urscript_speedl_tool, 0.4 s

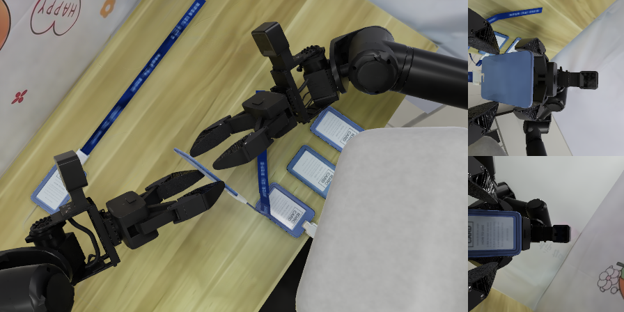R -51 754 108, -78 -20 -59, -47 82 34, 82. L -35 774 84, 84 28 46, 46 -82 -33, 68. Camera 1020, 0 99 15, 100 0 0

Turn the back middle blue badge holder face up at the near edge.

speedl(in_tool([-0.004, -0.001, 0.014, -0.02, 0.00, 0.00]), a=5) # right
rq_move(46) # right
speedl(in_tool([0.000, 0.000, 0.000, 0.00, 0.00, 0.00]), a=5) # left
rq_move(97) # left
